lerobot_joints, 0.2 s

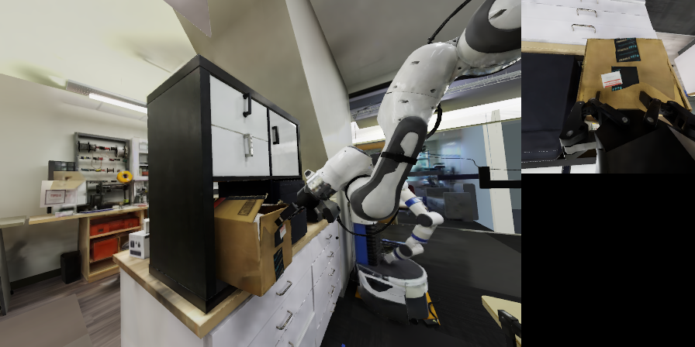R joints 11 15 -20 -135 -30 204 25, 672 -16 221, 76 3 -65, -3 100 0, 88. Camera 380 524 370, 57 -82 5, -82 -57 -5
{"j1.pos": 11.2, "j2.pos": 15.5, "j3.pos": -20.4, "j4.pos": -135.4, "j5.pos": -29.6, "j6.pos": 203.7, "j7.pos": 24.9, "grip.pos": 100}

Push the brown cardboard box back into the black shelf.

{"j1.pos": 10.2, "j2.pos": 17.1, "j3.pos": -20.0, "j4.pos": -132.2, "j5.pos": -29.9, "j6.pos": 203.7, "j7.pos": 25.6, "grip.pos": 100}
